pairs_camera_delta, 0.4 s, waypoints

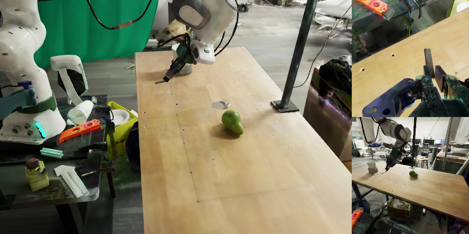R -28 -143 1020, -52 52 68, 37 -58 72, 10. Camera 612, 0 -81 -59

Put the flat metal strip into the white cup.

position x=+30 y=-137 z=+107 rotation rx=-5.7 ry=+5.0 rz=-21.0 grip=-10
